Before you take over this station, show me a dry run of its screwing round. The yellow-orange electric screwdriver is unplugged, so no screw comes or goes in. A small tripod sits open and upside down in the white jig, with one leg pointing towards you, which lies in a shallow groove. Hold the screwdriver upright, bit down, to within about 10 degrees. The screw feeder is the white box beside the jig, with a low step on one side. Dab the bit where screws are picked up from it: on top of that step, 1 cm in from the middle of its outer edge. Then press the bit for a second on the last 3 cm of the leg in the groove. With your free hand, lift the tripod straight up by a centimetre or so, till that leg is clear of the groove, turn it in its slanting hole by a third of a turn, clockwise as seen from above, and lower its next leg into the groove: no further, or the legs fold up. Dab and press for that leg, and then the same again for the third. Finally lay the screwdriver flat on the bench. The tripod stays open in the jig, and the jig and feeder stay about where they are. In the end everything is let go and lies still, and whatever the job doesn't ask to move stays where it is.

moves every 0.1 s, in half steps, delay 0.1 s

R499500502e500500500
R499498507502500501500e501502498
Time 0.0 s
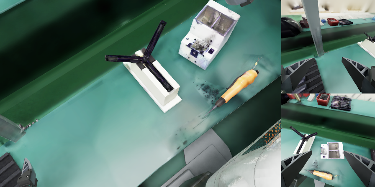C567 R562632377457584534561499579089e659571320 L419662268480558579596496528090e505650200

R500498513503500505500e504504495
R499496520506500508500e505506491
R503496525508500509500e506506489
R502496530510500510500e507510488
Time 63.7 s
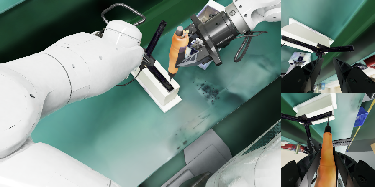C567 R520647334425561474533500406035e645585342 L491670351506587549407488534038e457563263

R494486498
R494486498
R497492497
R497494497
R498496499
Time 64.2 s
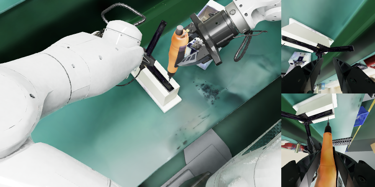C567 R519646334424560473534501406035e645585342 L491670351506587549407488534038e457563263

hold
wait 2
R499498504499502502490e501500498
R503498515493512502490e510504490
R509500533486526504490e522510479
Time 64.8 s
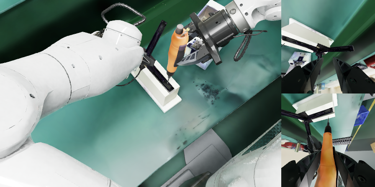C567 R519644334423559474532500405035e645585341 L491670351506587549407488534038e457563263

R515502551479540506490e532514467
R524504566474550507490e538516456
R539510578467560506490e544522446
R554520585462568505490e547528433
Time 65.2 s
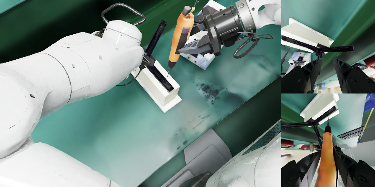C567 R523644346415552490502485401035e652588334 L491670351506587549407488534038e457563263

R571534587458574504490e546532424
R589550581452578505490e543532416
R605566568448580504490e539534408
R614580544445580501490e531536402
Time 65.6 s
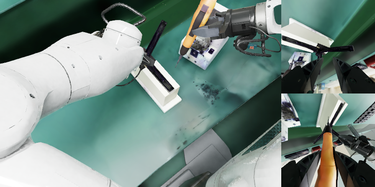C567 R536650363415550518458459419034e660594320 L491670351506587549407488534038e457563263

R615590517440578500490e523536400
R609598483436572502490e514536400
R596598455435566504490e507534403
R580592431435558504490e499530406
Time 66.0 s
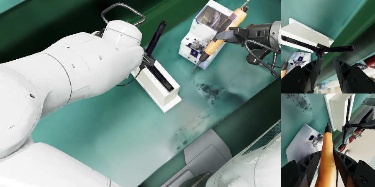C567 R562671367435565539426434486034e665602298 L491670351506587549407488534038e457563263

R557582415439548505490e493528414
R536568408444540506490e489526421
R518552409450532508490e488522433
R505534419458526510490e487516446
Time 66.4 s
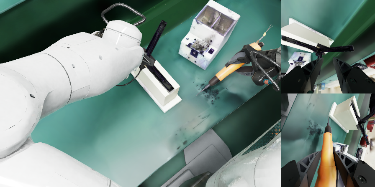C567 R574687350445578528433438540034e664607282 L491670351506587549407488534038e457563263

R498522436470518509490e489510460
R496512461483508505490e493506477
R497506482492502501490e496504492
R495502491
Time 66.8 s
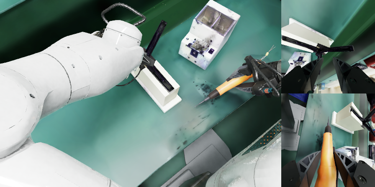C567 R575692340445581520441445559034e662609274 L491670351506587549407488534038e457563263

R495500493
R497500495
R497500495
R497500495
R497500495
R498500496
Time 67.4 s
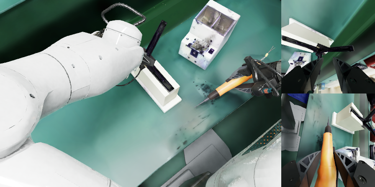C567 R574692340444581520441445559034e662610274 L491670351506587549407487534038e457563263

hold
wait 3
R504508501488498498490
R510518503477498494490
R519522515474498491490
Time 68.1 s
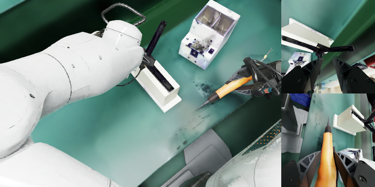C567 R574693338445582513440450562034e662610277 L491670351506587549407487534038e457563263

R519522515472498493490
R514514514484498495490
R513516513482498493490
R514520509472498493490
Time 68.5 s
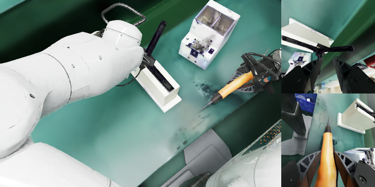C567 R577697339448586497437464569034e662613288 L491670351506587549407487534038e457563263

R513516513481498495490
R514516511481498495490
R515520504475498493490
R514518511481500492490
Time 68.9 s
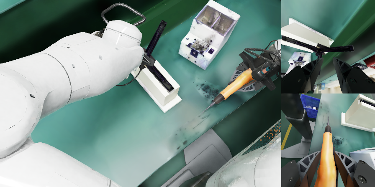C567 R579700340452586482435479573034e661614298 L491670351506587549407487534038e457563263

R512516507484500495490
R512518504483500496490
R511518506484498495490
R511516506485498496490
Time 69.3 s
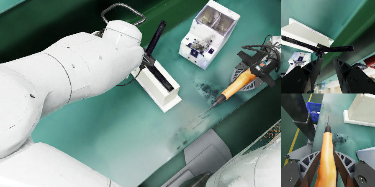C567 R581704341455584471434490574034e659615306 L491670351506587549407487534038e457563263

R506510505490500497490
R506510502494500498490
R503510503
R503512503
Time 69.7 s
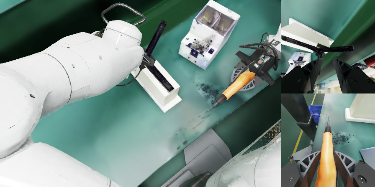C567 R582706342456583465433496574034e657616311 L491670351506587549407487534038e457563263

R502512501
R502510501
R502508501498500499490
R502508501
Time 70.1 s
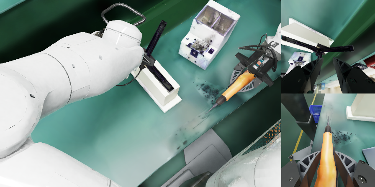C567 R582708342456583465433496574034e656617311 L491670351506587549407487534038e457563263

R503508503498500499490
R503508503
R502508501
R503508500
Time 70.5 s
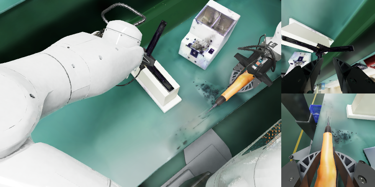C567 R582710342457583464433497574034e655618312 L491670351506587549407487534038e457563263

R502508501
R502508501
R500508500
R502508501
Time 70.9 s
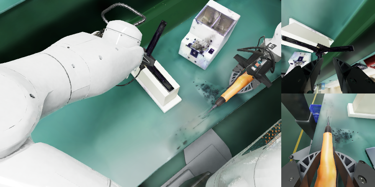C567 R583711342457583464433497574034e655619312 L491670351506587549407487534038e457563263

R500506503
R500504503
hold
hold
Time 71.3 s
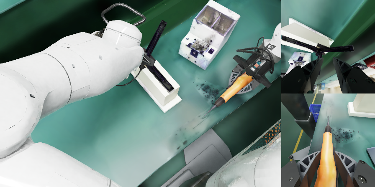C567 R583712342457583464433497574034e655619312 L491670351506587549407487534038e457563263

hold
R502500501497502500528
R502500501497502500528
R503500500498500499524
R503502497498500499505
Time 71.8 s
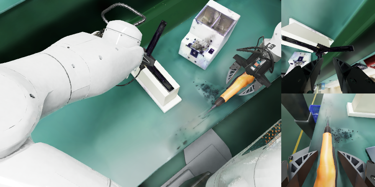C567 R582712342456582464433497574056e654620312 L491670351506587549407487534038e457563263

hold
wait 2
R502488501
R503476503
R503470505
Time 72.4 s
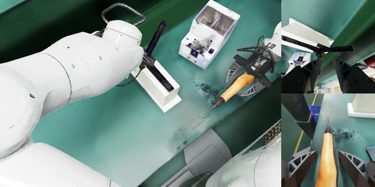C567 R583711342457582463433498575061e655619312 L491670351506587549407487534038e457563263

R503470503
R503480503
R503480503
R503474503
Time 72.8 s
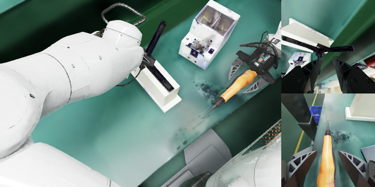C567 R583706342457582463433498575061e656616312 L491670351506587549407487534038e457563263

R503470505
R503470505
R505470504
R503470503e511472506
